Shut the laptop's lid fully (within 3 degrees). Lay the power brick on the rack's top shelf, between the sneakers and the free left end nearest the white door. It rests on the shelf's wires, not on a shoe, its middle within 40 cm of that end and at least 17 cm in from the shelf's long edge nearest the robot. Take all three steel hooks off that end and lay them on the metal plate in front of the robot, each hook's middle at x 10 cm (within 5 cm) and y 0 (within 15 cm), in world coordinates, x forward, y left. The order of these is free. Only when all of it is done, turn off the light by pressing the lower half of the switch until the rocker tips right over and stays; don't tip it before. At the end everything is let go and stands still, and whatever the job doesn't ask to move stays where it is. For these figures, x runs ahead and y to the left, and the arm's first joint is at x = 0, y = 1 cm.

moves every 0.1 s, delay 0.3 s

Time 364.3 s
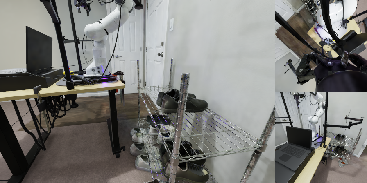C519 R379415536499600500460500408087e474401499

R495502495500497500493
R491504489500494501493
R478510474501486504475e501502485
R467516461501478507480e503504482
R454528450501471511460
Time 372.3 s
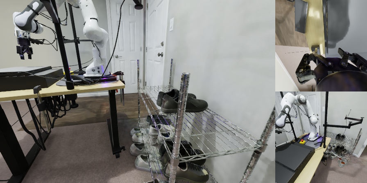C519 R261511499486599496523500403087e373389506

R539501564500515492500e508495495
R533499548500512494500e507496496
R523498530500508496500e505497496
R512499513501504497500e502498496
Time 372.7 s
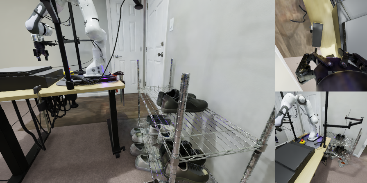C519 R273514526496600499504499400087e374387506

R505499503
hold
hold
hold
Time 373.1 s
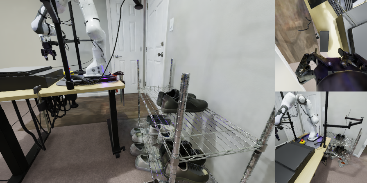C519 R278513534499600499497499400087e376386506

hold
hold
hold
hold
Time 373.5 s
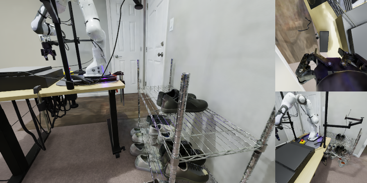C519 R279513533500600499497499400087e376386505

hold
hold
R499508501
R499515501
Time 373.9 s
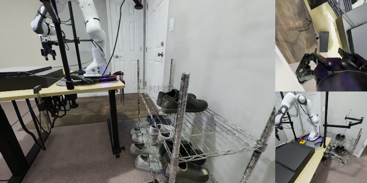C519 R279513533500600499497499400087e376386505

R500536502
R500556502500499500500e472518511
R498570501e465525515
R497577501
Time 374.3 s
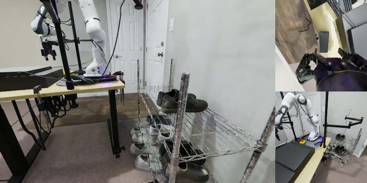C519 R279515533501600500497500400087e374388506

R496567503
R494555502
R492539500e480520519
R490527499499499503500e487515520
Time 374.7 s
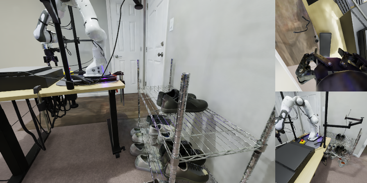C519 R281534533502600500497500400087e367393508

R490520501500499503500
R491516503
R491512502
R491509500
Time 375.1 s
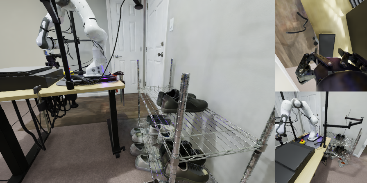C519 R281544533502600500497500400087e361398510

R491507500
R492506500
R492505501500500502460
R494505501500500502460
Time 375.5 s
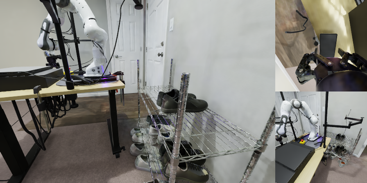C519 R281546533502600500498500400087e360399512

R496504501500500501460
R498503500500500501460
R499501499500500500460
R500501499500500500460
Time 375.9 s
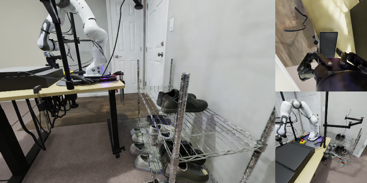C519 R279547534500600500498500400066e359400513

R500501499500500500460
hold
hold
hold
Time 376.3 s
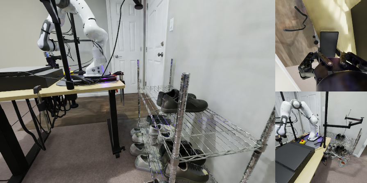C519 R279547534500600500498500400066e361399513

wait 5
R500494499
R500487499
R500465499
R500444499
R503418495500498500490
R508396491500496500490e564451491
R520390477500490500490e576447486
R533393465500486500490
R546404456500482499490
R554413450500478499490
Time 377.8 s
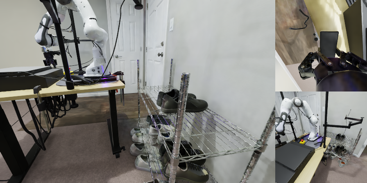C519 R277532532500600500500500400066e367394511

R560417451500479499490
R564418454500481500490
R569417462500488500490
R573417467499493501490
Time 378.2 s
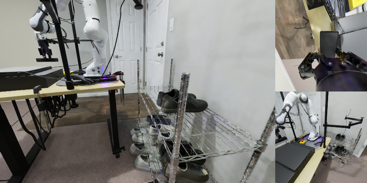C519 R285505516501600500518500402066e388382506

R577418474498501502490
R580420478498506502490e614506467
R583422481498511502490e612515465
R583424483498514502490
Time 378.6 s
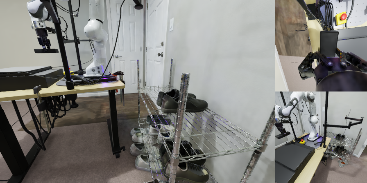C519 R301485507502600502526501403066e411377500

R583425487498516503490
R582427490498518503490
R581429496498519504490
R581431501498520504490
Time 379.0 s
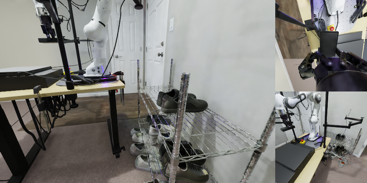C519 R321465503503600502513501401066e436380493

R579433508497522504490
R578434513496523504490
R576435520496525504490
R574436526497527504490
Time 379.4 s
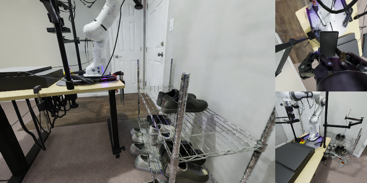C519 R342446505503600504492504400066e456389486

R572443533498530503490
R569450537498533503490
R562461540498535502490
R556470542497535502490
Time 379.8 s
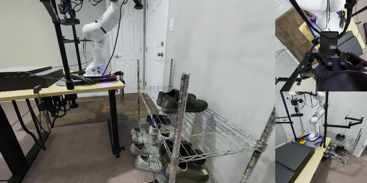C519 R362430514502600502463503407066e466398478

R551477542497535502490
R549481541497535502490
R550485539498535502490
R551487536498536502490
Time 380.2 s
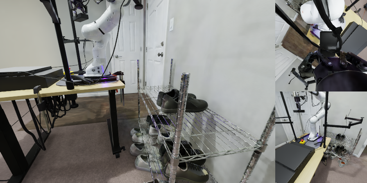C519 R378422529501600502431502428066e466402470

R554490532498536502490
R556493529497535502490
R560498525497535502490
R562501523498535502490
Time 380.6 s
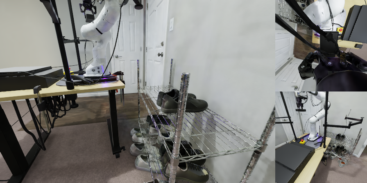C519 R393420543501600502408502461066e462402463

R565505520498535502490
R566509518499535503490e488505483
R570515514499535503490e488507482
R572520512500535503490
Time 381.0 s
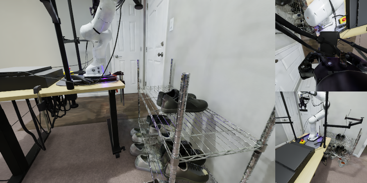C519 R411422553502600501400502500066e456402457

R569523506500531503490
R564524502501528503490
R550520498501521504490
R537517496501516504490
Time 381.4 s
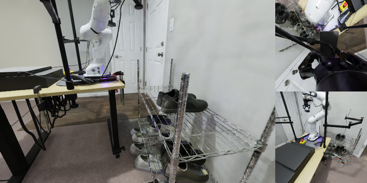C519 R431427558503600500406503534066e452402453

R524512495502510503490
R516508496502506503490
R511506497502503503490
R508505497502502503490
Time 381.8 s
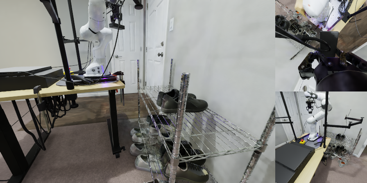C519 R449434559502600499419503558066e448403449

R504503497502500503490
R501501496502499504490
R498500496502498504490
R498500497502497504490
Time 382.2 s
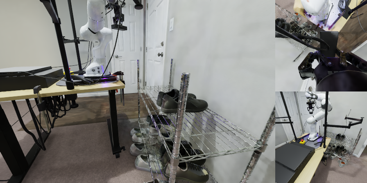C519 R453435559503600499422503563066e447403448

R497500497502497503490
R497500497502497503490
R497499497502497503490
R497500497501497503490
R497500498501497503490
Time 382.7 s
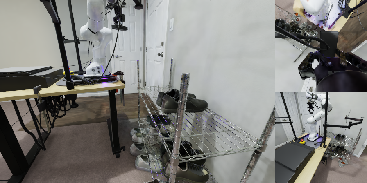C519 R453436559502600499423502564066e447404448

R496500500500497502490
R496499500
R496499501
R497499500
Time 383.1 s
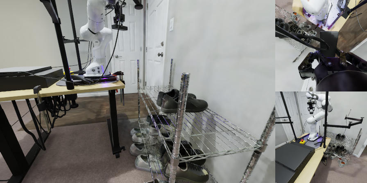C519 R454436558500600501422500562066e448406447

hold
hold
hold
R502499501e496495502
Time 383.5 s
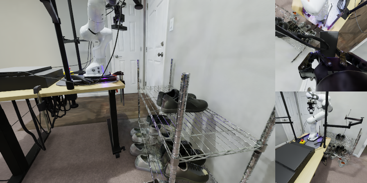C519 R452436558500600501421499561066e448406447

R504499504499502499490e490490504
R507498509499503499490e480483507
R512498516500505498490e468473511
R519498524500507497490e455463518
R528501530499509496490e444455528
R536504535498510495490e438448540
R547510539497511494490e436445554
